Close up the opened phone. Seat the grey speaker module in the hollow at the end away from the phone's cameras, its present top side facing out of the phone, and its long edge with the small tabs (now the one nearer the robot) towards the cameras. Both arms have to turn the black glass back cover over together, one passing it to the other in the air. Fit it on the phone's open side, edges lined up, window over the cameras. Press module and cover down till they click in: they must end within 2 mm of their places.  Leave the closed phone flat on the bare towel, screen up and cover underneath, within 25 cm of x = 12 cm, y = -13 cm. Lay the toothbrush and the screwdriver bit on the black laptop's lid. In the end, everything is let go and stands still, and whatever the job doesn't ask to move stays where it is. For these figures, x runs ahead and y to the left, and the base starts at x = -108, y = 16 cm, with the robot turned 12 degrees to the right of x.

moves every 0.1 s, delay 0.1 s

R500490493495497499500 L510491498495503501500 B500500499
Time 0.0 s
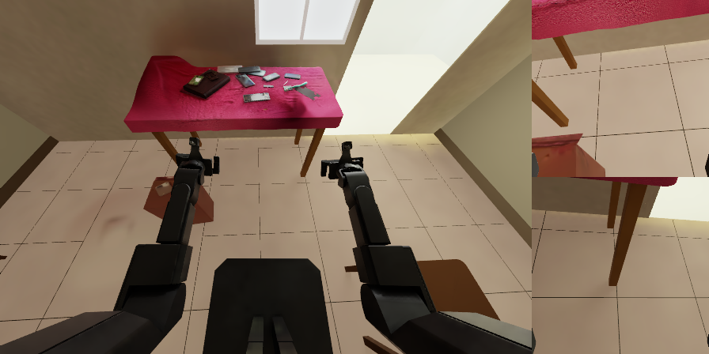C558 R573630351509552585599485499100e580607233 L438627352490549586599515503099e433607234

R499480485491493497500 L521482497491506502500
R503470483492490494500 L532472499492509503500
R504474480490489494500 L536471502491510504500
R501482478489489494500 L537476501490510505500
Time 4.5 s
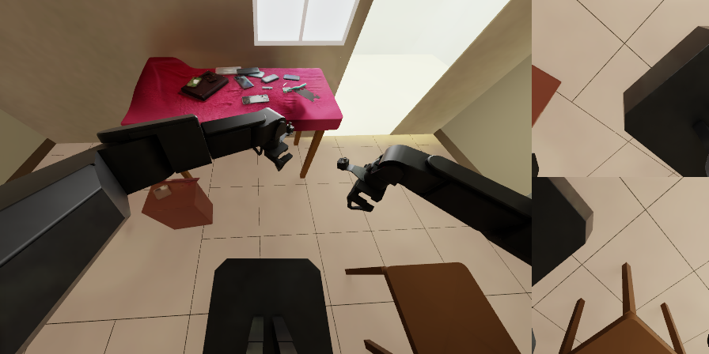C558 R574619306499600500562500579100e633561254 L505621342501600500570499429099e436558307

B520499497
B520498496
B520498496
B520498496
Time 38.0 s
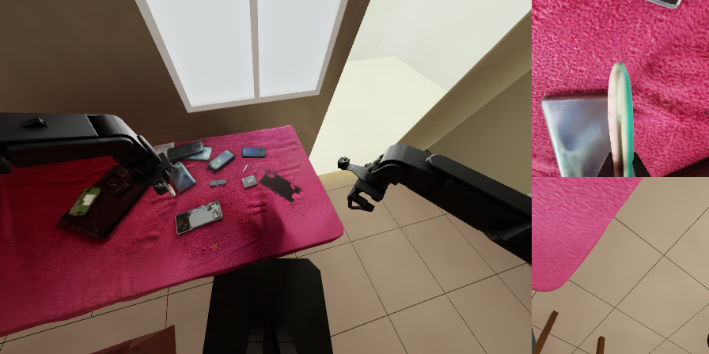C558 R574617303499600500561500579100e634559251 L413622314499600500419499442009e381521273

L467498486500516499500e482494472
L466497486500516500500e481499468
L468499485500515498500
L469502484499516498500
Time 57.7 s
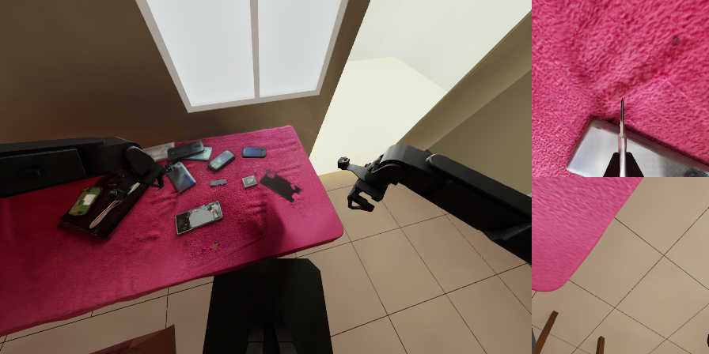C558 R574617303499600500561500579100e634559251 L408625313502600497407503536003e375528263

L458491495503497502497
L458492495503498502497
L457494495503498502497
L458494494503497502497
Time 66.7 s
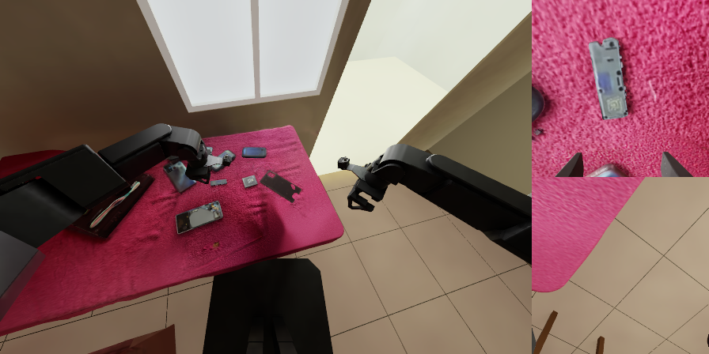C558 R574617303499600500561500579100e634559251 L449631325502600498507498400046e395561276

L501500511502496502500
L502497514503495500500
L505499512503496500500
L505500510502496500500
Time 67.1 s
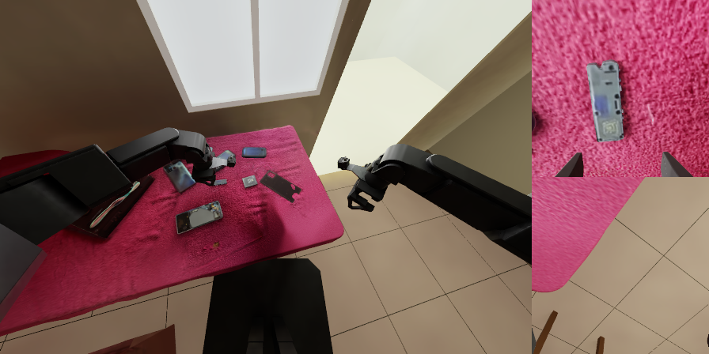C558 R574617303499600500561500579100e634559251 L451633326501600498512498401046e397561279

L504499510502496500500e503494508
L504501509502496500500e503493509
L500498509
L500492513
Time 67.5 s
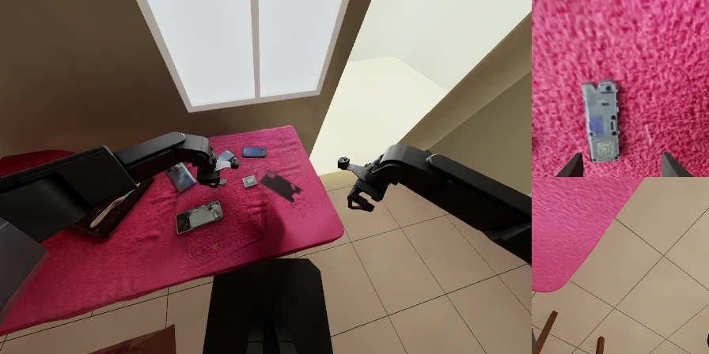C558 R574617303499600500561500579100e634559251 L452636325500600497516497401046e398561280

L500492512
L499492511
L499492511
L499492511
L499495509
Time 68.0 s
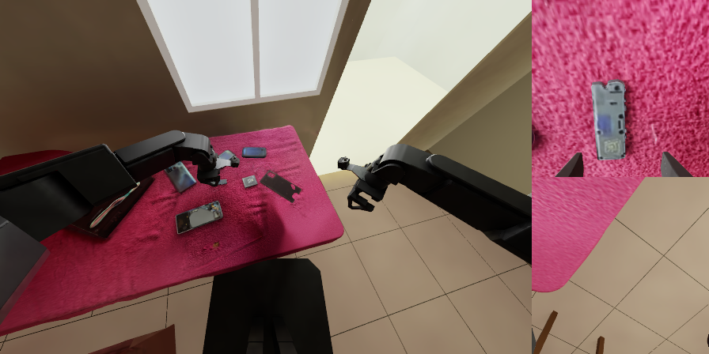C558 R574617303499600500561500579100e634559251 L453634327500600499516499401046e398560280

L499498504
L500500502
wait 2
L502507502
L503514502
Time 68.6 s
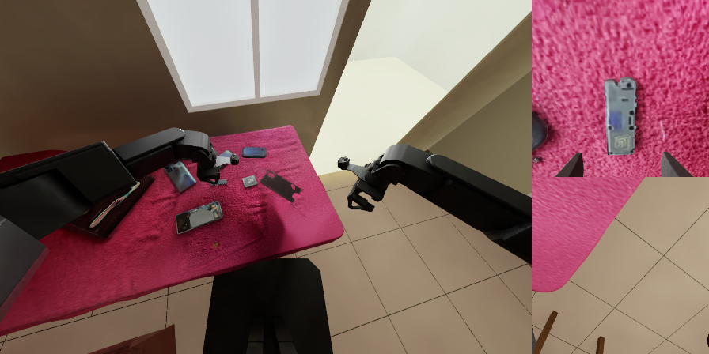C558 R574617303499600500561500579100e634559251 L453634329500600500516500401046e399560281

L503516500
L502516497
L501515497
L501514495
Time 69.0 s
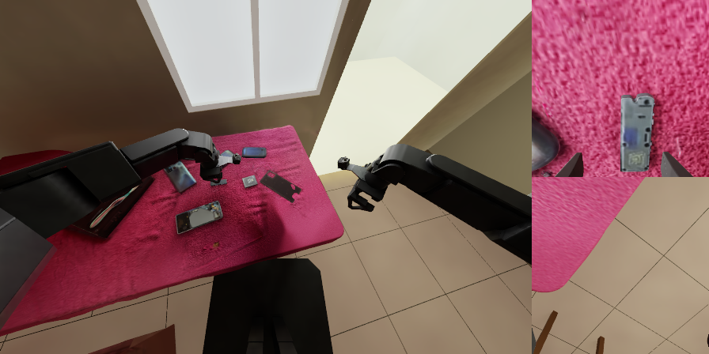C558 R574617303499600500561500579100e634559251 L454637331501600502517502401046e400561282

L500514493
L499515493
L500516493
L500515492
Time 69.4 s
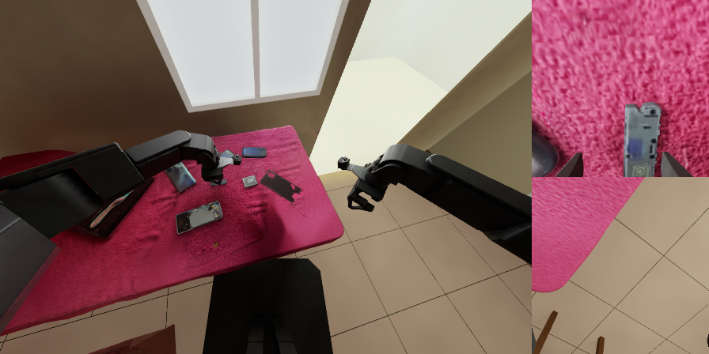C558 R574617303499600500561500579100e634559251 L454640331501600502517502402046e401562282

L500512493
L499509493
L500508494
L501507493
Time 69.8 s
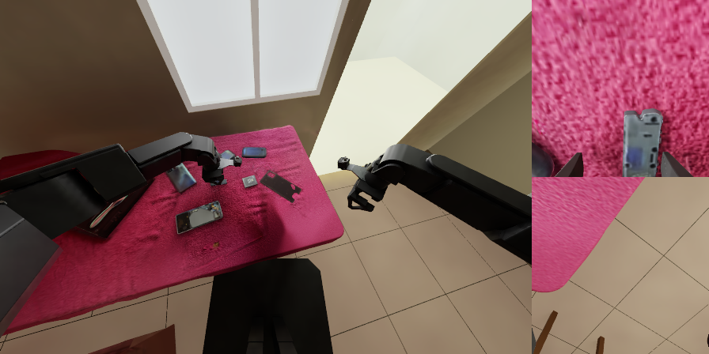C558 R574617303499600500561500579100e634559251 L454641331501600502517501402046e402562282

L500507493
L501507493
L500506495
L500504497
L501502499
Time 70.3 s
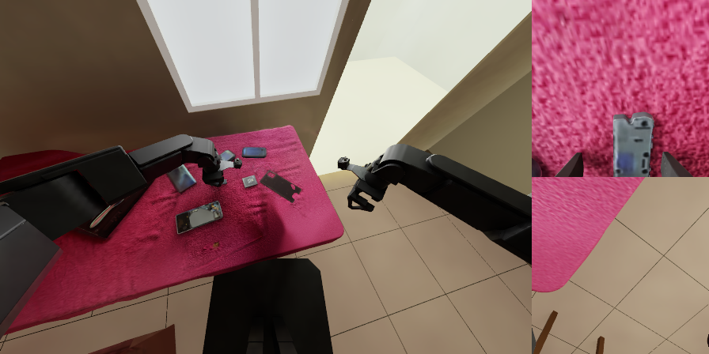C558 R574617303499600500561500579100e634559251 L454642330500600500517500401046e402563282

L501502499
L501502500
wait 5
L500501500500500499466
L499501500500500499466
L498501500500500500480
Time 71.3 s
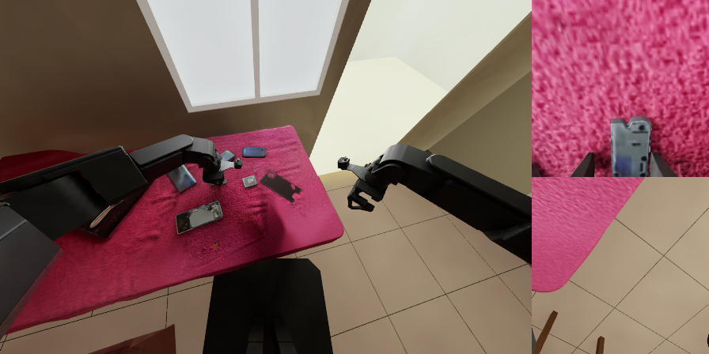C558 R574617303499600500561500579100e634559251 L454642330501600500516500401020e402563282

L498501500500500500493
L498501500500500500493
L498501500500500500493
L498501501
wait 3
L499493498500502500490
L500485496500505500490
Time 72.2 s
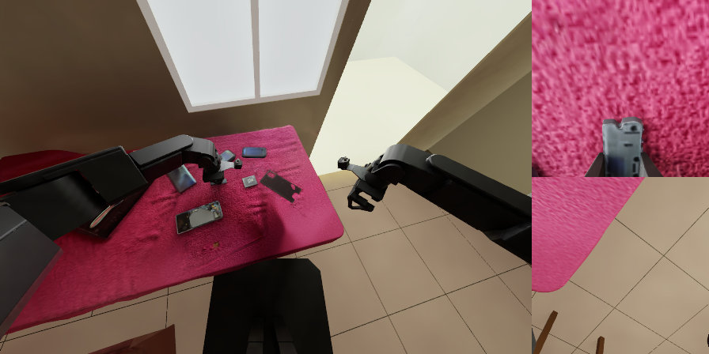C558 R574617303499600500561500579100e634559251 L454642329501600500515500401020e401563282

L501481492500511499490
L503481489501517499490
L504483489502519499490
L504486487502520499490
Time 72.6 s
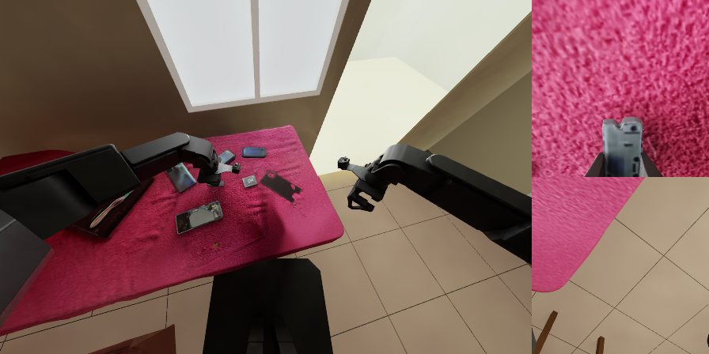C558 R574617303499600500561500579100e634559251 L454638324500600498495498400020e399560281

L504488486502519500490
L504488487502519499490
L505489487501520499490
L503489487501519499490
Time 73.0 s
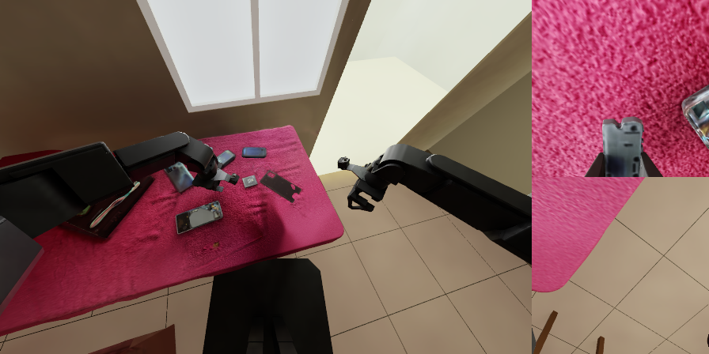C558 R574617303499600500561500579100e634559251 L454635317500600498468498405020e397558281

L504491487502519499490
L503491485502519499490
L505491484501519499490
L505492484501519499490
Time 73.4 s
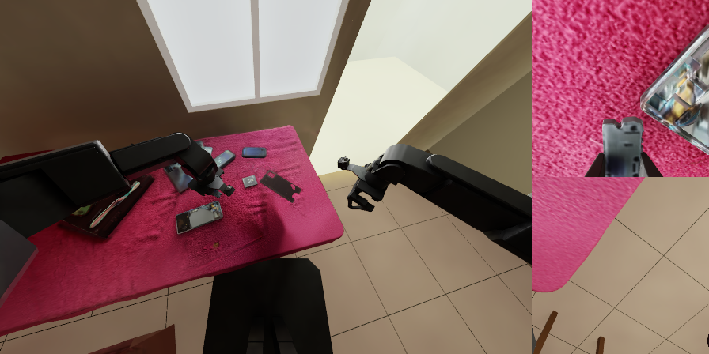C558 R574617303499600500561500579100e634559251 L454634312499600498445498417020e396557281

L505493484501519499490
L505493483500519498490
L505494483501519498490e497483507
L506494482501519498490e498477511
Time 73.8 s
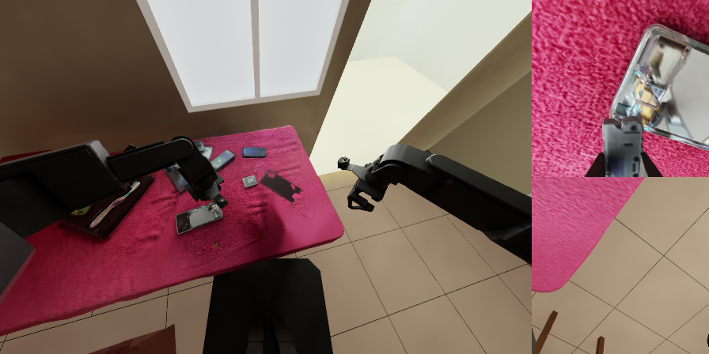C558 R574617303499600500561500579100e634559251 L455633305501600498426499433020e396555281

L501493485501521501490
L505494486500517499490
L505496486500513499490
L503498491501509499490e502484509
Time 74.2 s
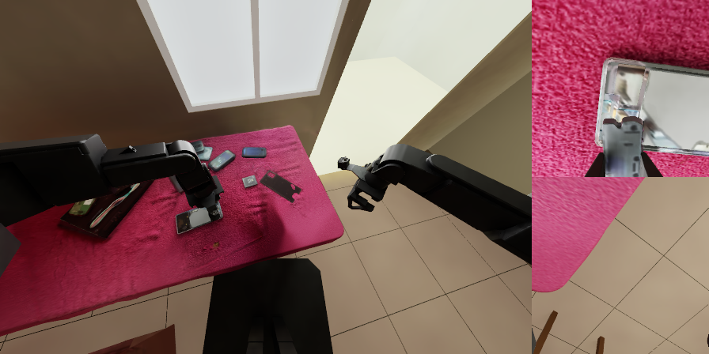C558 R574617303499600500561500579100e634559251 L455633300499600498412498452020e396549285

L502500495502507499490e503484509
L498501496501506501490
L502503494500506499490
L503504494500506499490
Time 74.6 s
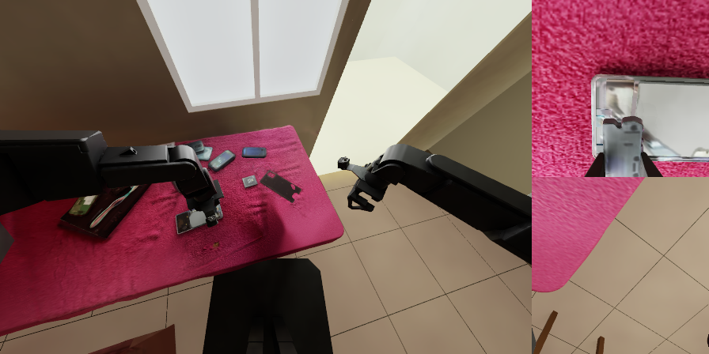C558 R574617303499600500561500579100e634559251 L455635299499600499409499459020e397546287

L504500496500504499490
L505497498
L504496500
L505496500e502494504
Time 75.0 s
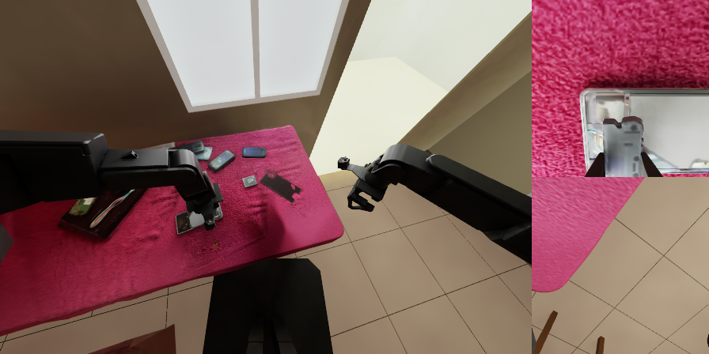C558 R574617303499600500561500579100e634559251 L454636298499600498408498460020e398546287

L505496501e502494504
L503496500
L504498499
L503500499
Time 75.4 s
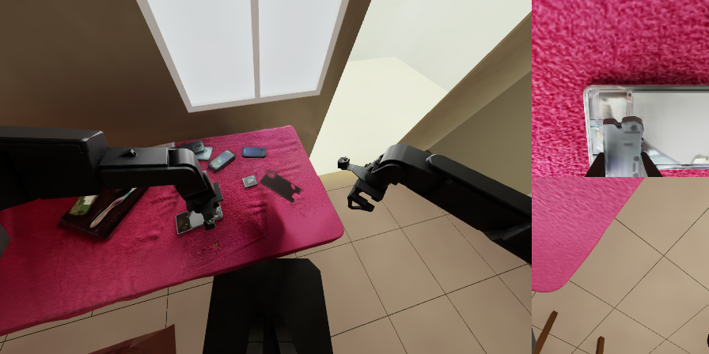C558 R574617303499600500561500579100e634559251 L455635298499600499408499462020e398544288

hold
hold
hold
hold
L503504500
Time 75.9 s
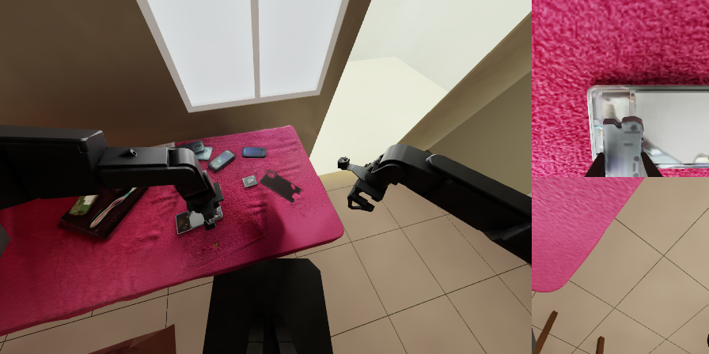C558 R574617303499600500561500579100e634559251 L455634298500600499408500462020e398544288

L505507500
L505509501
L503510500
L500512502500500501490
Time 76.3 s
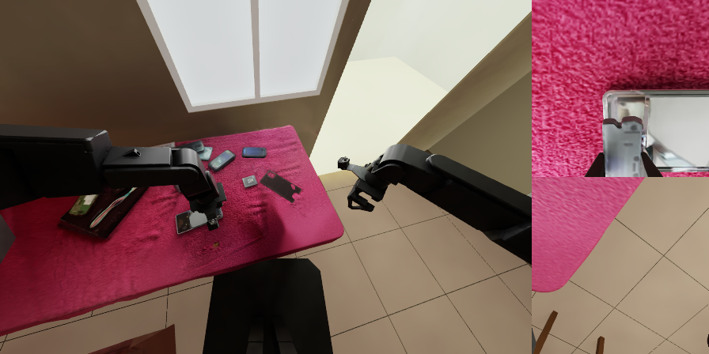C558 R574617303499600500561500579100e634559251 L458635299501600500407501463020e399545289

L499514501
L498512499
L497509498
L497507499
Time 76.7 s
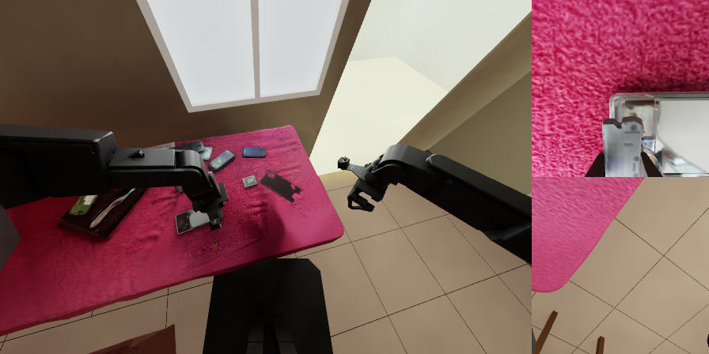C558 R574617303499600500561500579100e634559251 L459637299501600501407501464020e400546290

L497507499
L497507499
L497507499
L498506499
L499504500
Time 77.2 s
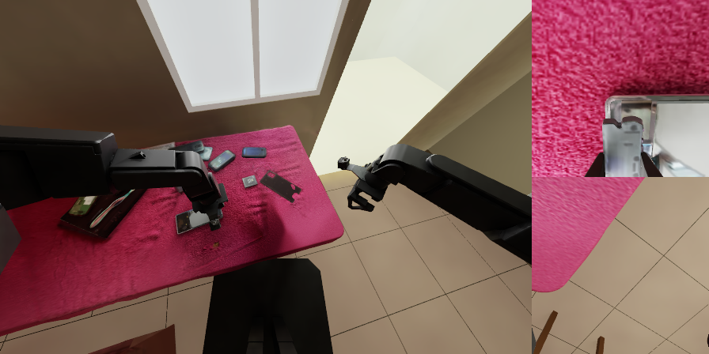C558 R574617303499600500561500579100e634559251 L458638299501600500407501463020e400546290

L499503500
L499502500
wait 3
L499501498
L498501497
L498501497
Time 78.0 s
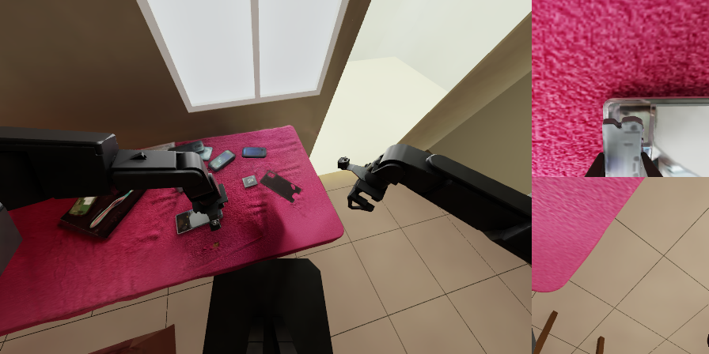C558 R574617303499600500561500579100e634559251 L458638299500600500407500463020e400547290

L498501498
hold
hold
hold
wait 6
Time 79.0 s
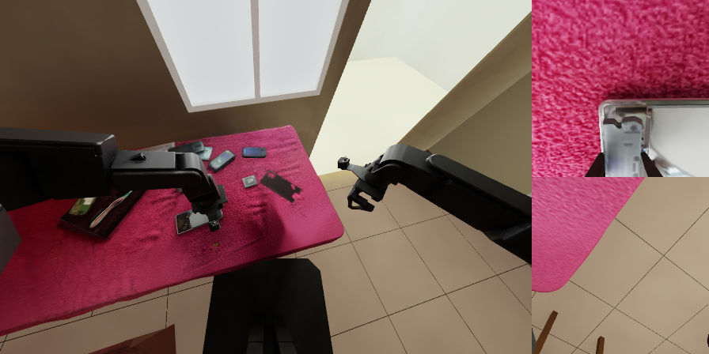C558 R574617303499600500561500579100e634559251 L457638299500600500407500463020e400547289

hold
L500504500
L500507499
L500507498
L501505498
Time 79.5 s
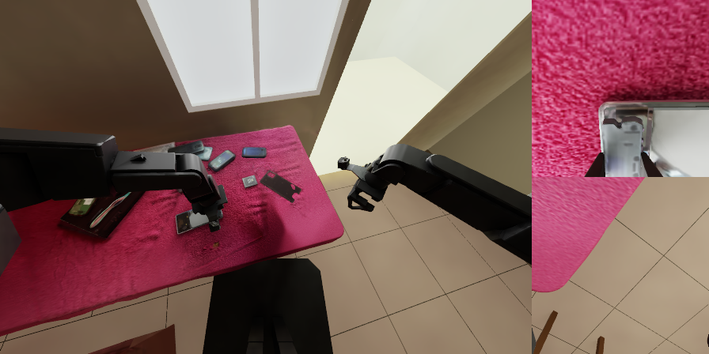C558 R574617303499600500561500579100e634559251 L458639298500600500407500463020e400547289

L501503501
L501502501
L501502501
L501502501
L501502501
L500502501
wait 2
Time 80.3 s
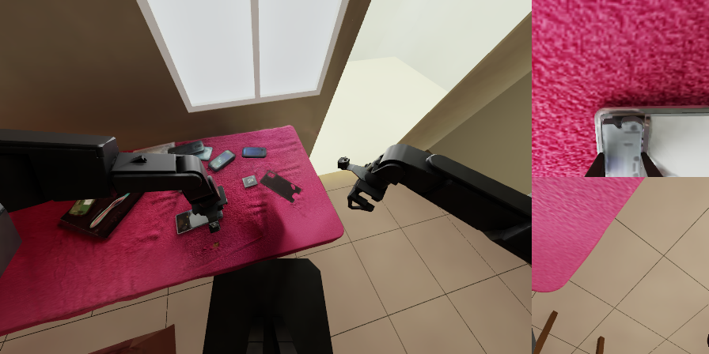C558 R574617303499600500561500579100e634559251 L457640298500600500407500463020e400547289

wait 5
L501501500500500500514
L501501500500500500513
L501502500500500500510
hold
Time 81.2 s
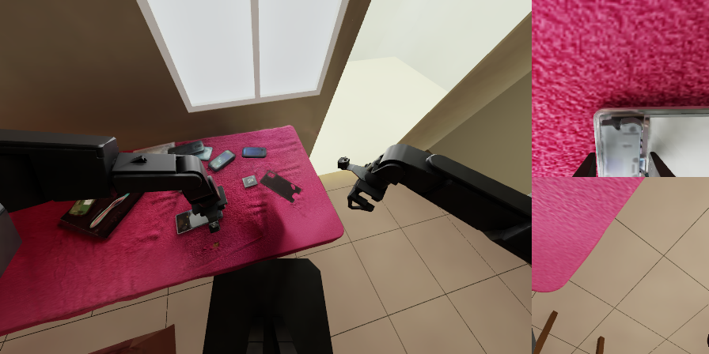C558 R574617303499600500561500579100e634559251 L457640298500600500407500463031e400547289

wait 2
L501491500
L501482500
L502484504
L502490504
